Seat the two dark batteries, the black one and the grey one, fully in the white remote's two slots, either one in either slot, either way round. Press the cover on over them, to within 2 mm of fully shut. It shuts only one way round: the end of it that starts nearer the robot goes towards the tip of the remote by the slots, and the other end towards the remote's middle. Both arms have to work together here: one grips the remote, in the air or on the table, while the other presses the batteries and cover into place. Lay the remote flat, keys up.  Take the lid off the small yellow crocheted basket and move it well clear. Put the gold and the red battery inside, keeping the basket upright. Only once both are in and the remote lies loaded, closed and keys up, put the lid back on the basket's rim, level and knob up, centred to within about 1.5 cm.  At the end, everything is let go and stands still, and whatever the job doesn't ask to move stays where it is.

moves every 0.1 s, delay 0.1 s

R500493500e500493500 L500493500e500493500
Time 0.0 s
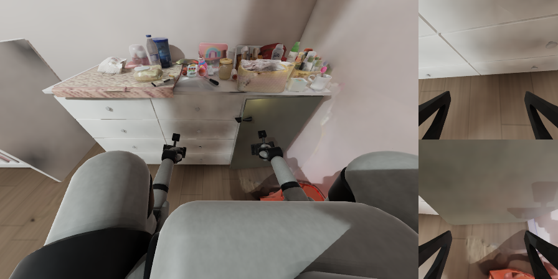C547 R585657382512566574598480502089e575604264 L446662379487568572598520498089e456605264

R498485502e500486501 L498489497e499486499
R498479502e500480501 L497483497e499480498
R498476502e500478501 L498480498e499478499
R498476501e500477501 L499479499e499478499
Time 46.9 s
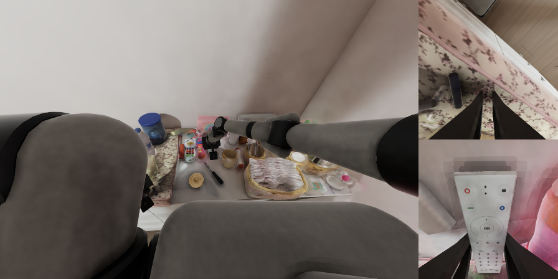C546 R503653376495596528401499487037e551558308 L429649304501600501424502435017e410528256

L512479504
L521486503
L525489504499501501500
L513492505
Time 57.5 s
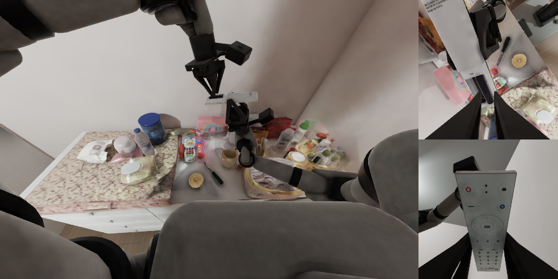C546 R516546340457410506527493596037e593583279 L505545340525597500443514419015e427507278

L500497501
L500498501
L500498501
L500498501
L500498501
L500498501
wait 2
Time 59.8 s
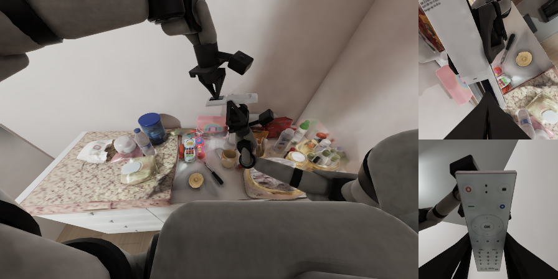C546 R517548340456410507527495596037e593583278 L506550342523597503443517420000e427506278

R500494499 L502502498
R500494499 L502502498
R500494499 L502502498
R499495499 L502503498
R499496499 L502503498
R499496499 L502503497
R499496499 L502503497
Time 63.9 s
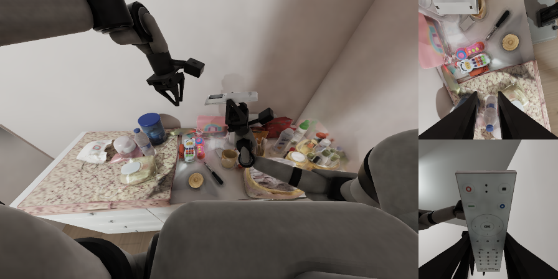C546 R516546339457410505526493596037e592583279 L475555343520598503474509404024e420505263

L460527488496467504500
L464532488496469503500
L471539486497471503500
L474545485497472503500
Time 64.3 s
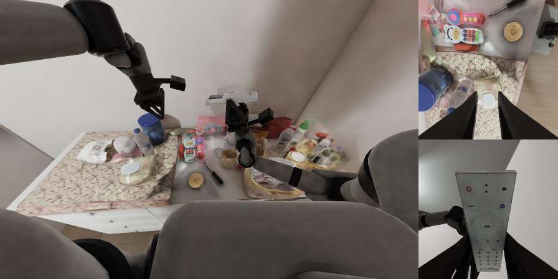C546 R516546339457410506526493596037e592583279 L458568340511599508524505403024e419505257

L481554482495475502500
L484558482495476502500
L487562480495476502500
L488563480495477502500
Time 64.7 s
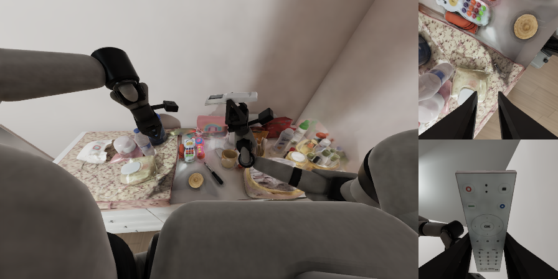C546 R516546339457410506526493596037e592583279 L450589334506600507556502417024e417511261

L488563481495477502500
L487562482496477503500
L489561483496480502500
L492560485496484501500
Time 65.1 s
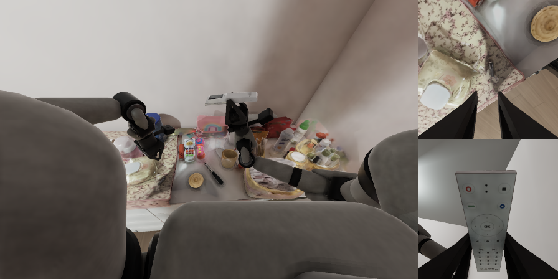C546 R516546339457410506526493596037e592583279 L445614328501600504580502439024e415522267

L495554489497490500500
L497549493499496500500
L499534496
L498523497
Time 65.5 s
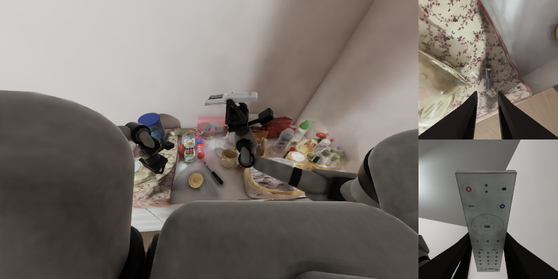C546 R516546339457410506526493596037e592583279 L443635324501600500586500450024e415532271

L499509500
L498502502
L499499502
L499499502
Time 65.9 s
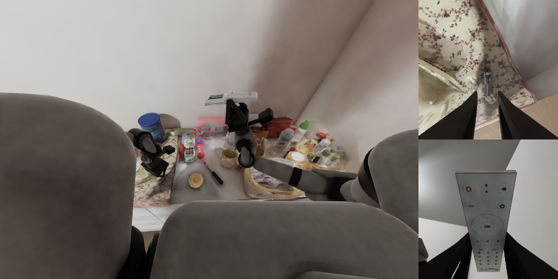C546 R516546339457410506526493596037e592583279 L443639323501600500586500450024e415536273

L498498502
L498498501
L498499501
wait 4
L500511498
L500524496
L501525496
L503518497
L502512500
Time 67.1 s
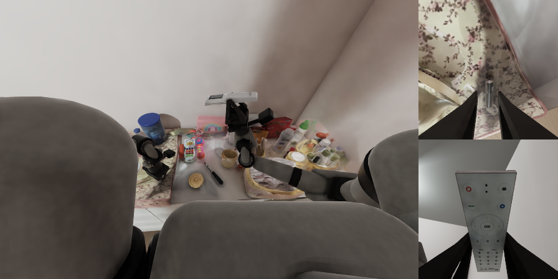C546 R516546339457410506526493596037e592583279 L442646323500600501587500450024e415539274

L502512501
L503507500
L504502500
L503499501
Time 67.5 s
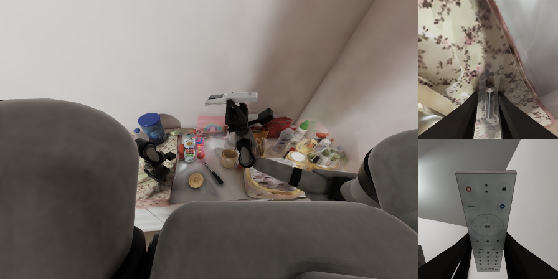C546 R516546339457410506526493596037e592583279 L442650322500600500586501450024e416542275

L503499500
L503499500500501499483
L503499501500501499483
L501499501500500499490
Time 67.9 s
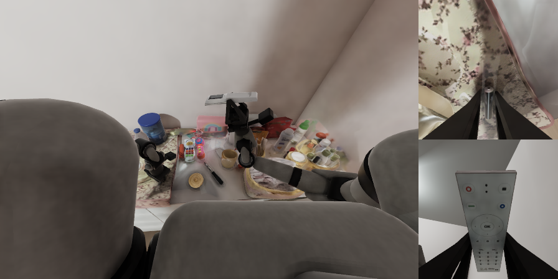C546 R516546339457410506526493596037e592583279 L442650323500600501586501449013e416542275

hold
hold
hold
hold
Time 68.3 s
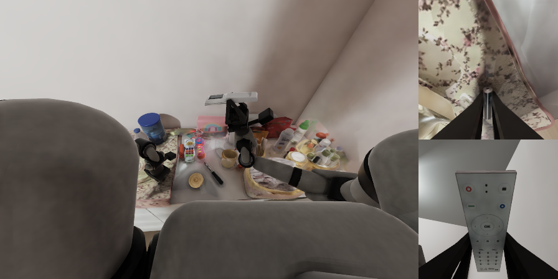C546 R516546339457410506526493596037e592583279 L442650323500600501586500449010e416542275

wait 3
L500481500
L500463500
L500443502501502501500
L493435504501503502500
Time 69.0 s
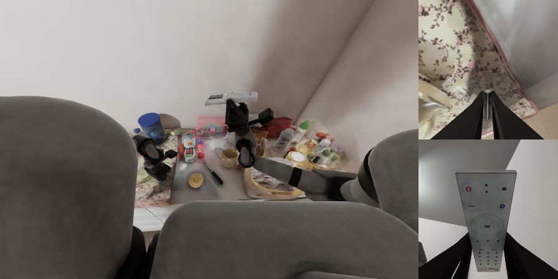C546 R516546339457410506526493596037e592583279 L445642322503600500586498448010e415537273

L498432507502511499500
L502433509503518498500
L503432513506522498500
L503433514506523497500
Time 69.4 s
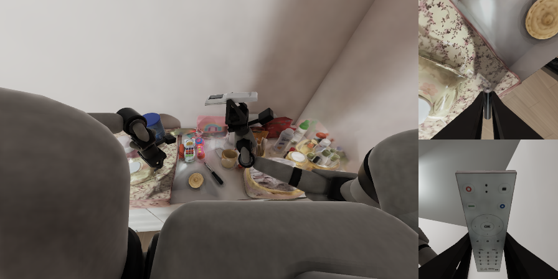C546 R516546339457410506526493596037e592583279 L448618324508600501574495433010e414522265

L503434514506523496500
L506433516506523496500
L509434516506522496500
L512436516506522496500
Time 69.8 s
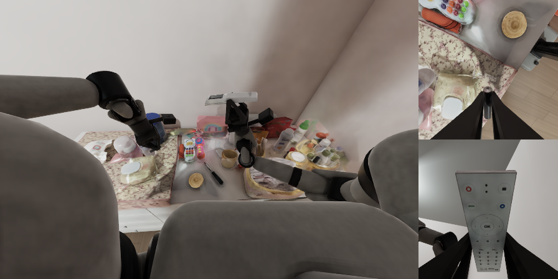C546 R516546339457410506526493596037e592583279 L450596329516599503551494414010e415511256

L516440516506521496500
L520442516506520496500
L524445518506519497500
L528447519505518497500
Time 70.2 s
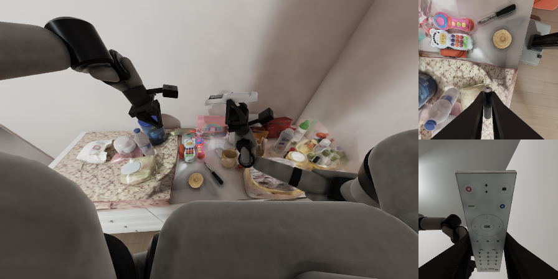C546 R516546339457410506526493596037e592583279 L459569335525597502519498402010e417506252

L537450519505518496500
L539451520505518496500
L541452519504518496500e506503533
L542452519504517496500e509503537
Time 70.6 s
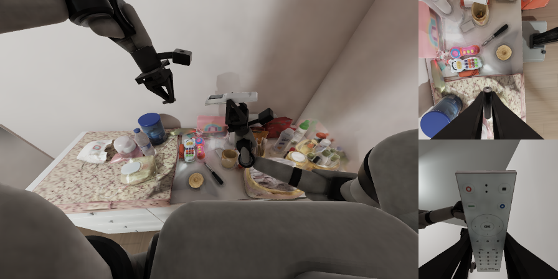C546 R516546339457410506526493596037e592583279 L473549342531595500493503400010e419505260

L542467515503514496500
L541483510501511497500
L541497503502507498500
L539509498502503499500
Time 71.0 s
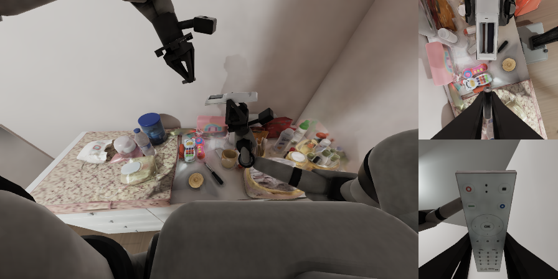C546 R516546339457410506526493596037e592583279 L490538346536593496474506404010e423506272

L529512497
L521510498e508494504
L509503502e505493500
L503497503
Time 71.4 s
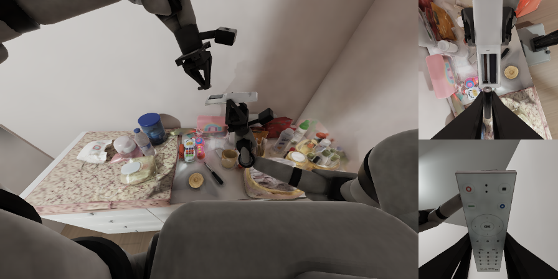C546 R516546339457410506526493596037e592583279 L500543344535594495471506404010e426506276

L500494504502498500500
L500496503
L500497503
L499498503
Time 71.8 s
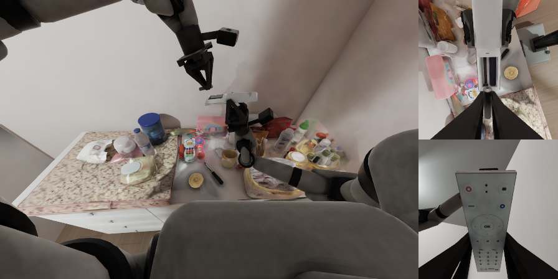C546 R516546339457410506526493596037e592583279 L500543344535594496471507405010e426505276

L499498503
L499498502
L500499501
hold
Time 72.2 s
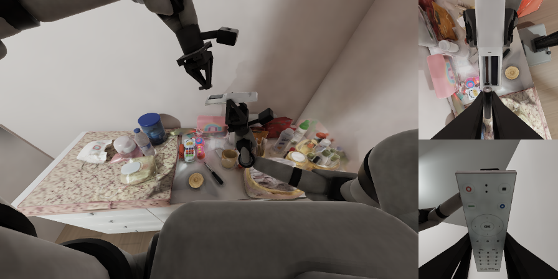C546 R516546339457410506526493596037e592583279 L500542344535594497472507404010e426505276

hold
hold
L512501498499500495500
L524503495498500490500
L524506494498501490500
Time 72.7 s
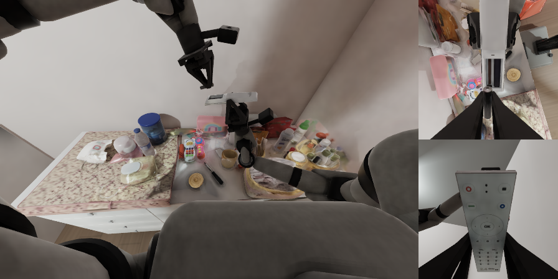C546 R516546339457410506526493596037e592583279 L502542345539592498474509404010e426505276

L518513493497501494500
L508512497498501497500
L503510498
L498507499
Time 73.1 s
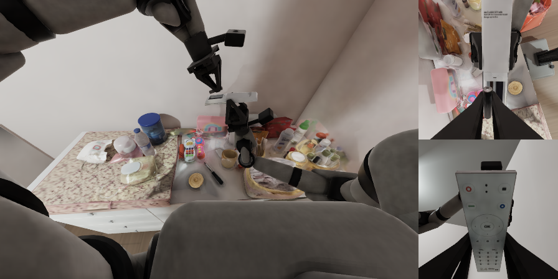C546 R516546339457410506526493596037e592583279 L508544344546589497475510404010e426508278

L495505500
L497503499
L498502498
L499502498499501500506
